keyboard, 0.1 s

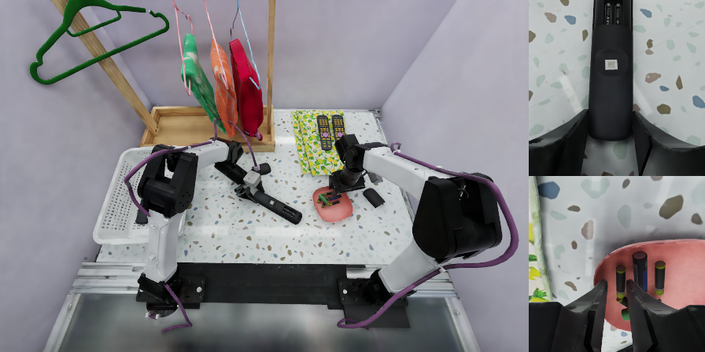R 270 672 301, 19 98 6, 18 2 -98, 19. L -17 683 282, 78 44 -45, -50 -2 -87, 46. Camera 703, 0 88 47, 100 0 0

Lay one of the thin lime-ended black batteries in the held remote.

R> f2 x1 L> x46
